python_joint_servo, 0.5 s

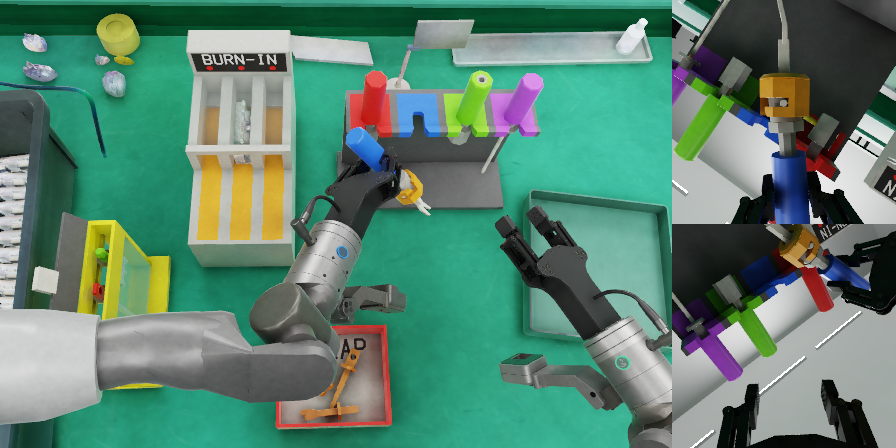R joints -32 65 -18 -119 -108 29 -3, 393 -203 248, 89 46 -5, -38 80 46, 51. L joints -56 29 97 -105 85 36 -49, 489 -48 220, 87 -38 -33, 12 79 -60, 26. Camera 155 24 838, 38 -3 -93, -2 -100 2
right.servo_j([-0.551, 1.138, -0.321, -2.082, -1.891, 0.512, -0.049])
right.gripper.move(0.051)
left.servo_j([-0.973, 0.505, 1.692, -1.839, 1.476, 0.623, -0.861])
left.gripper.move(0.026)

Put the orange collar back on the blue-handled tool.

right.gripper.move(0.052)
left.servo_j([-1.240, 0.144, 1.882, -1.644, 1.552, 0.318, -1.324])
left.gripper.move(0.000)
